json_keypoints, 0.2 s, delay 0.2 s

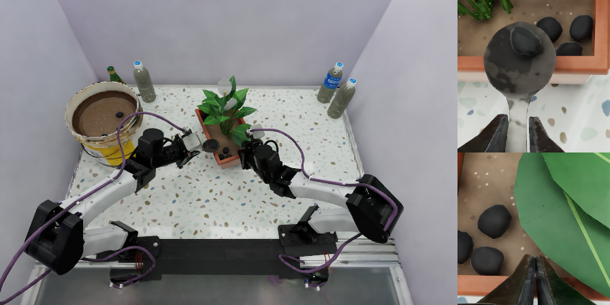R 285 -93 121, 86 38 -34, 35 -93 -13, 0. L 274 59 161, 46 -82 -35, -89 -39 -24, 11. Camera -204 10 951, 50 -6 -86, -8 -100 2
{"right": {"points": [182.0, -138.2, 161.4, 282.0, -83.8, 122.1, 289.0, -102.3, 119.4]}, "left": {"points": [219.7, 157.3, 203.2, 260.5, 53.3, 156.9, 288.3, 65.6, 164.4]}}

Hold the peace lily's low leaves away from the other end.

{"right": {"points": [181.4, -138.0, 159.4, 281.3, -84.7, 118.2, 288.1, -103.3, 115.7]}, "left": {"points": [229.2, 138.4, 211.5, 279.2, 43.3, 157.0, 295.9, 48.8, 166.6]}}
